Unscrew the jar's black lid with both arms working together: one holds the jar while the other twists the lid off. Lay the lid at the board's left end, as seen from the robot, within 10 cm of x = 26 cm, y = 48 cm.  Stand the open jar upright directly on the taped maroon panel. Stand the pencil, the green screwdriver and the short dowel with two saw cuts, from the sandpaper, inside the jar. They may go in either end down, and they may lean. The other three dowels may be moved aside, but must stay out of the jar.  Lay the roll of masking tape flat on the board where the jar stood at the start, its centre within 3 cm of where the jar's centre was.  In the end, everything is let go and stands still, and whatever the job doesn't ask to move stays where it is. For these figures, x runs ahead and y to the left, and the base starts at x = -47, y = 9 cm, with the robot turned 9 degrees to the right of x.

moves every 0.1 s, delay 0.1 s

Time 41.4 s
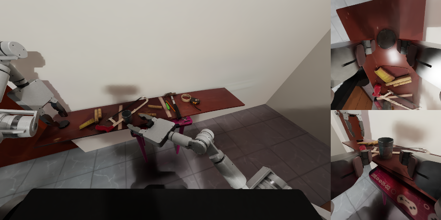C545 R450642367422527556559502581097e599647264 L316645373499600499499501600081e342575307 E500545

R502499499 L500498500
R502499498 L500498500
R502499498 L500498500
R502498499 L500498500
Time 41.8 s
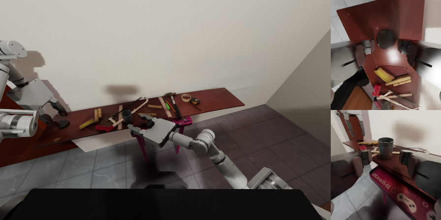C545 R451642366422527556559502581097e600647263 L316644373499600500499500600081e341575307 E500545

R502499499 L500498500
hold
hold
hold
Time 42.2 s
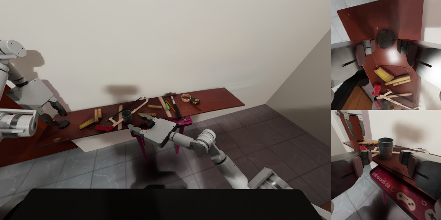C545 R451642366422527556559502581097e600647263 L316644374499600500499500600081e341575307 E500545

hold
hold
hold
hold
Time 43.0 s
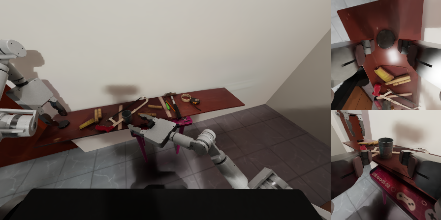C545 R451642366422527556559502581097e600647263 L316644374499600500499500600083e341575307 E500545

hold
hold
hold
hold
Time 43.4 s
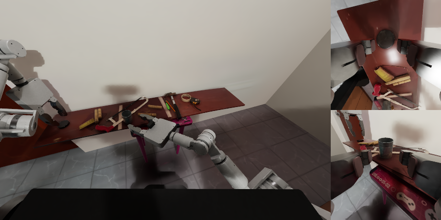C545 R451642366422527556559502581097e600647263 L316644374499600500499500600081e341575307 E500545

hold
hold
L500499500500500499505
hold
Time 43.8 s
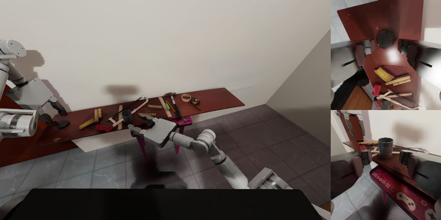C545 R451642366422527556559502581097e600647263 L316644373499600500499500600082e341574307 E500545

hold
hold
hold
hold
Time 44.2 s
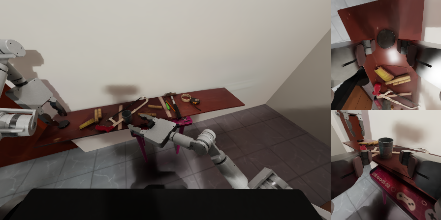C545 R451642366422527556559502581097e600647263 L316644373500600500498500600078e341574307 E500545

hold
hold
hold
hold
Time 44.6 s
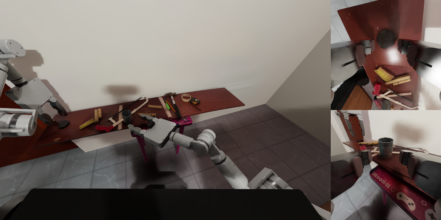C545 R451642366422527556559502581097e600647263 L316644373500600500498500600083e341574307 E500545

hold
hold
hold
hold
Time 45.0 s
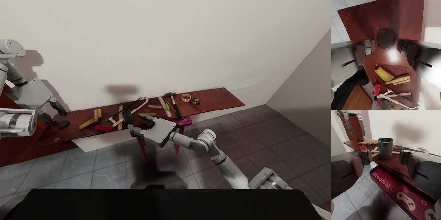C545 R452642366422527556559502581097e600647263 L316644373500600500498500600082e341574307 E500545

hold
hold
hold
hold
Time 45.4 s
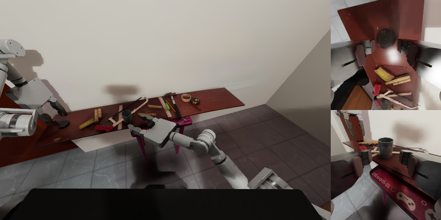C545 R452642366422527556559502581097e600647263 L316644373500600500498500600080e341574307 E500545

hold
hold
hold
hold
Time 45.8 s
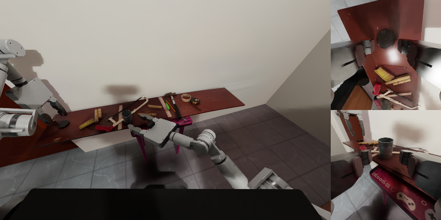C545 R452642366422527556559502581097e600647263 L316644373500600500498500600082e341574307 E500545

hold
hold
hold
hold
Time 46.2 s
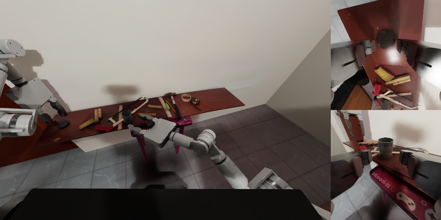C545 R452642366422527556559502581097e600647263 L316644373500600500498500600081e341574307 E500545

hold
hold
L501500500500500500505
hold
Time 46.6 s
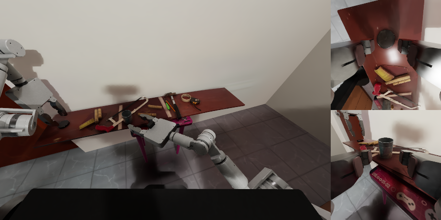C545 R452642366422527556559502581097e600647263 L316644373500600500498500600081e341574307 E500545

hold
hold
hold
hold
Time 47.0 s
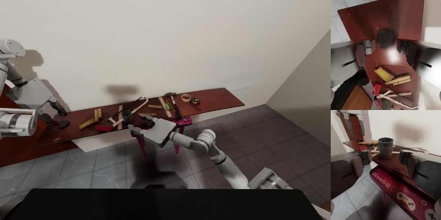C545 R452642366422527556559502581097e600647263 L316644373500600500498500600081e341574307 E500545

hold
hold
hold
hold
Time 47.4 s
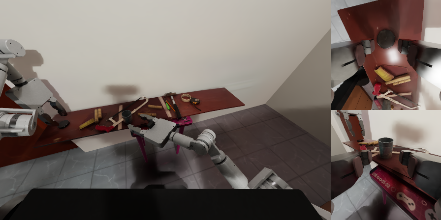C545 R452642366422527556559502581097e600647263 L316644373500600500498500600081e341574307 E500545

hold
hold
hold
hold
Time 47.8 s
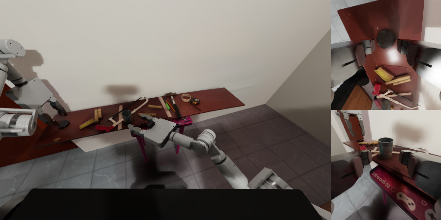C545 R452642366422527556559502581097e600647263 L316644373500600500498500600081e341574307 E500545

hold
hold
hold
hold
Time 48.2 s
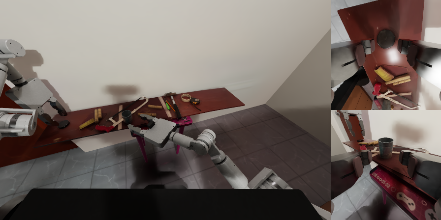C545 R452642366422527556559502581097e600647263 L316644373500600500498500600080e341574307 E500545

L500500500500500500505
hold
hold
L505499504500503501500e502499502
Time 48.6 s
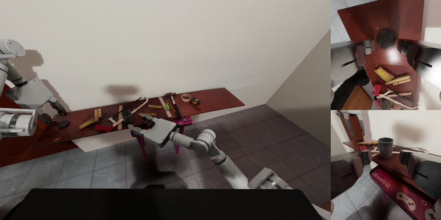C545 R452642366422527556559502581097e600647263 L316644373500600500498500600082e342574307 E500545

L519498515501513501500e507499506
L539497527502526502505e513497511
L557495536502536502500e518496515
L570495538502543503500e523493518
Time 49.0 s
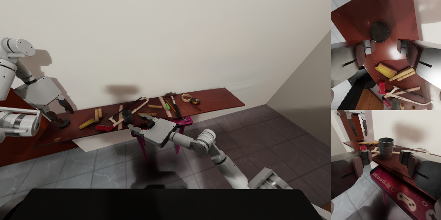C545 R450642366422527557560502580097e598647262 L322643380498600501519499598080e342574310 E500545

L578495535502545503500e525493518
L579497527501544503500e525493517
L572498519500539503500e523493515
L558499512500531502500e519494511
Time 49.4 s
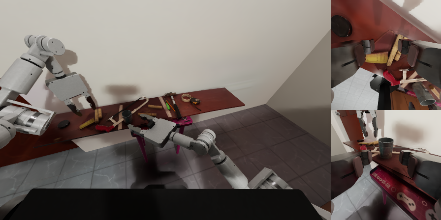C545 R450642366422527557560502580097e598647262 L357642394496600505579500561082e352572317 E500545

L536499506500518501500e511497506
L514499502500507501500e504499502
L502499500
hold
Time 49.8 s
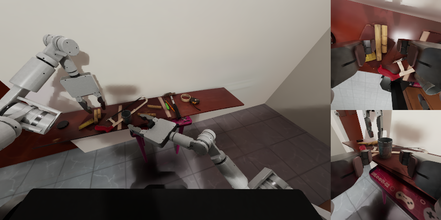C545 R452642366422527556559502581097e600647263 L372641396496600506591501542081e359570319 E500545

hold
hold
hold
hold
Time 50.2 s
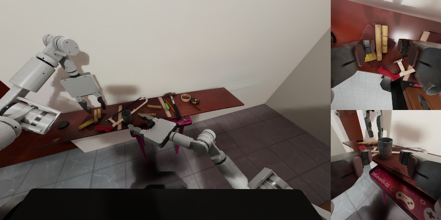C545 R452642366422527556559502581097e600647263 L372641396496600506591501541081e359570319 E500545

hold
hold
hold
hold
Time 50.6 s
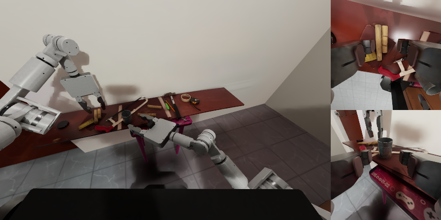C545 R452642366422527556559502581097e600647263 L372641396496600506591501541081e359570319 E500545

hold
hold
hold
hold
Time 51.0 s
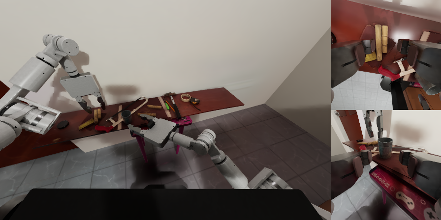C545 R452642366422527556559502581097e600647263 L372641396496600506591501541081e359570319 E500545

hold
hold
hold
hold
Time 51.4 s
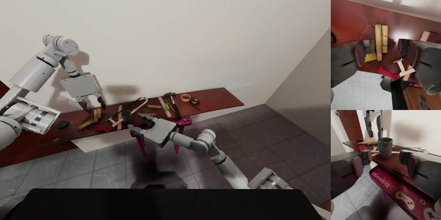C545 R452642366422527556559502581097e600647263 L372641396496600506591501541083e359570319 E500545

hold
hold
L502505499500500500460
L504511498500500500460
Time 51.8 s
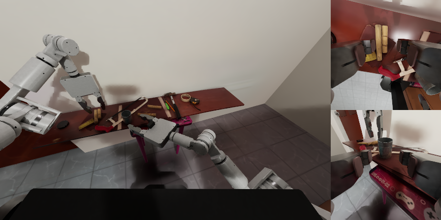C545 R452642366422527556559502581097e600647263 L372642396496600506591501541050e359570319 E500545

L505514497500500500510
L505513497500501500493
L503513498500501500507
L500514499e505515499
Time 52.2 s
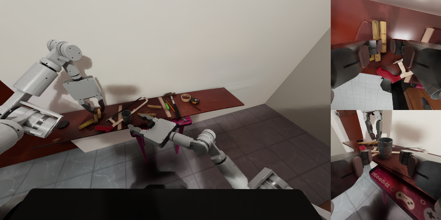C545 R452642366422527556559502581097e600647263 L374647395496600506592501540034e359575318 E500545

L504511502e510513502
L511509504500500499508
L511506505
L510503505
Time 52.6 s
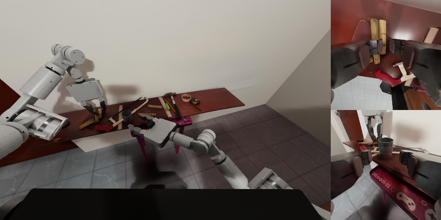C545 R451642366422527556559502581097e600647263 L375650396496600507591501540033e361578318 E500545

L513501506
L514500506
L513500506500499500505
L513500506e517499507
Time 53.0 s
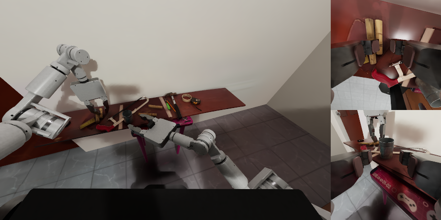C545 R450642366422527557560502580097e598647262 L378651399496600507592501539036e362578321 E500545

L513500506e518500506
L509495502
L501488500
L498487499500500500507
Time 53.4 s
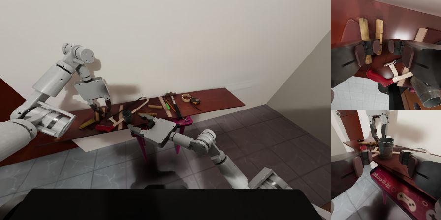C545 R450642366422527557560502580097e598647262 L383651401496600507592501540026e368578323 E500545

L496491497
L494496496
L494499496500500500508
L495499496e502506499
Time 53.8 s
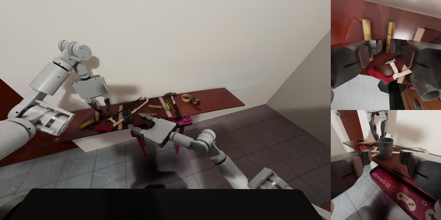C545 R450642366422527557560502580097e598647262 L382647400496600507592501540033e367577323 E500545

L495499496e503506499
L497500496500500500506
L497500497
L497499498
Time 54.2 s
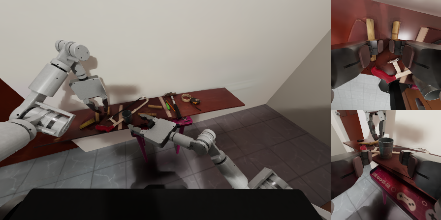C545 R450642366422527557560502580097e598647262 L380647398496600507592501540032e367579322 E500545

L497499497
L497499497
L498500498500500500506
L498500498
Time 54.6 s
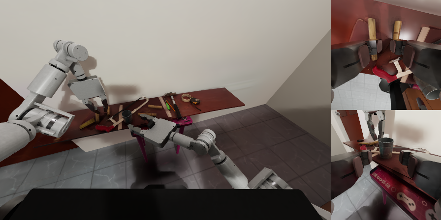C545 R450642366422527557560502580097e598647262 L379647397496600507592501540035e366579322 E500545

L498499498
L498499499500500500508e505503501
L498500499e505503501
L500500498
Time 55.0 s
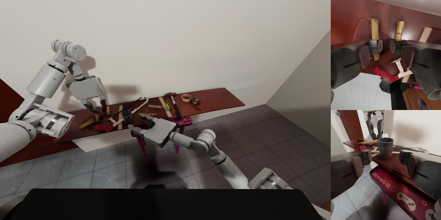C545 R450642366422527557560502580097e598647262 L376646396495600507591502541030e366580321 E500545

L499499498500500500508
L498499498
L498500499
L499500499
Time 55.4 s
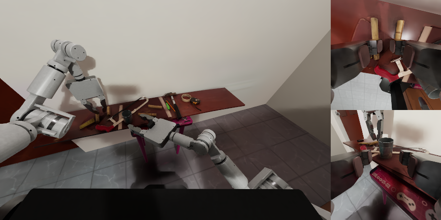C545 R450642366422527557560502580097e598647262 L377646396496600507592501540035e366581321 E500545

L498500498
L498499498500500500505
L498499499
Le505501501
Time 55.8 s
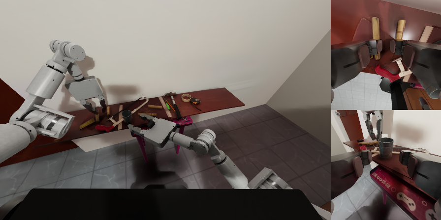C545 R450642366422527557560502580097e598647262 L376646395496600507592501540031e365581321 E500545

L500500500500500500507e505502501
hold
hold
L500500500499500500508
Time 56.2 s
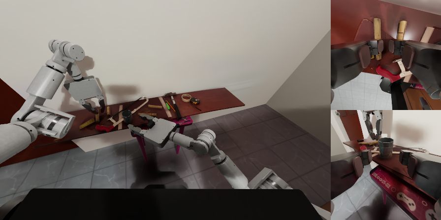C545 R450642366422527557560502580097e598647262 L375646395495600507591501540031e366582321 E500545

hold
hold
hold
hold
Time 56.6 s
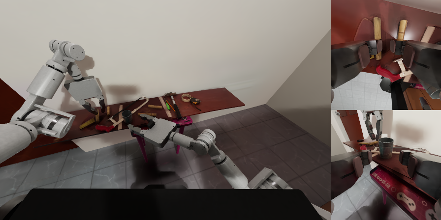C545 R450642366422527557560502580097e598647262 L375646395495600506591502540035e366581321 E500545

L500500500500500500505
hold
hold
L500500500500500500509
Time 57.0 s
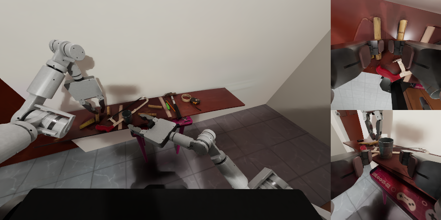C545 R450642366422527557560502580097e598647262 L375646395495600506591502540030e366581321 E500545

hold
hold
L500499499500500500506
hold
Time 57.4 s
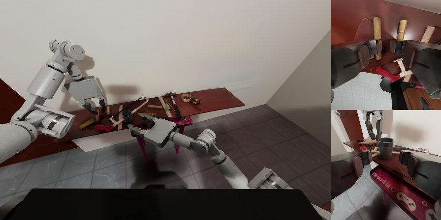C545 R450642366422527557560502580097e598647262 L375646395495600506591502540033e366581321 E500545

hold
hold
hold
L500500500500500500505
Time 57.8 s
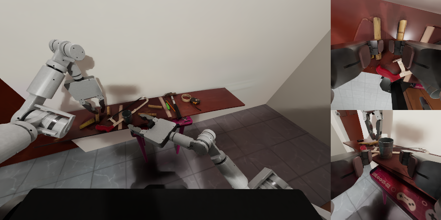C545 R450642366422527557560502580097e598647262 L375646395495600506592502540031e366581321 E500545

hold
hold
L513497505500501499507e508495504
L537490514500504499500e523484511
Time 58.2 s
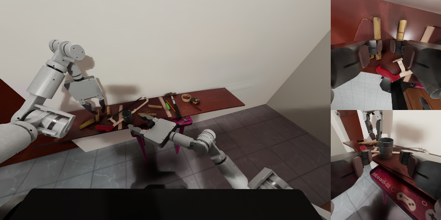C545 R450642366422527557559502580097e598647262 L376646395496600506592501540035e367581322 E500545

L542487515500505500500e527481513
L523491508501503501508e515489507
L505497502
hold
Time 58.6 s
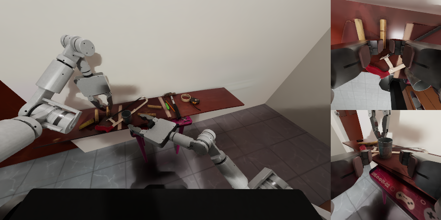C545 R452642366422527556559502581097e600647263 L390642399496600507593501536032e376576324 E500545

hold
hold
L500500500500500500506
hold
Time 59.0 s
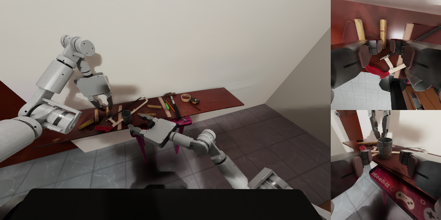C545 R452642366422527556559502581097e600647263 L390642399496600507593501536035e376576324 E500545

hold
L500500500500500500508
hold
hold
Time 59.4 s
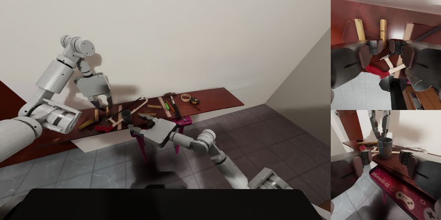C545 R452642366422527556559502581097e600647263 L390642399496600507593501536031e376576324 E500545

L500500500500500500506
L498505499
L496511499
L496511499
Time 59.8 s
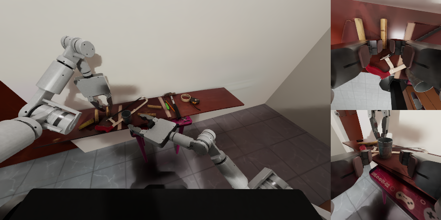C545 R452642366422527556559502581097e600647263 L389643398496600507593501536033e375577324 E500545

L496511498
L496513498500500500505
L496512498
L498511499
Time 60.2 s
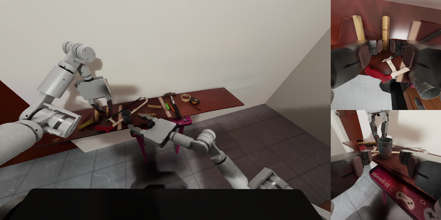C545 R452642366422527556559502581097e600647263 L387649398496600507593501536030e374581322 E500545

L499512500500501499508
L500513500
L500512499e506509499
L500507499499500500507e507506500
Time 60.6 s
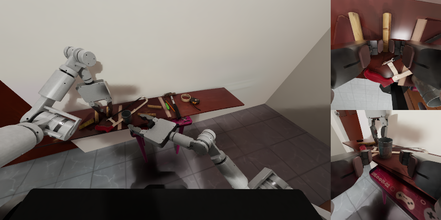C545 R452642366422527556559502581097e600647263 L386654398497600507593501536032e373584321 E500545

L502503499
hold
L500500500500500500490
L500500500500500500488
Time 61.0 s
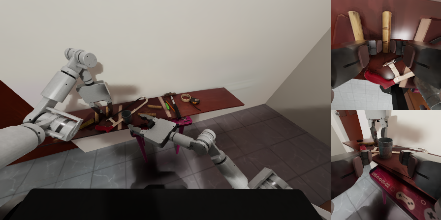C545 R452642366422527556559502581097e600647263 L386655398496600507593501536028e374585321 E500545

hold
hold
hold
hold
